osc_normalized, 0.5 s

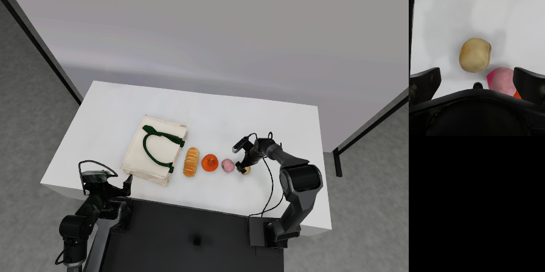R 297 -198 102, 8 11 -99, -71 70 2, 97. L 106 306 291, 84 -5 -54, 5 100 -1, 99. Camera -138 -23 1086, 49 3 -87, 11 -99 2

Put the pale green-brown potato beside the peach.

[-0.084, -0.093, 0.166, 0.003, 0.000, 0.003, -0.99, 0.000, 0.000, 0.000, 0.000, 0.000, 0.000, -1.00]
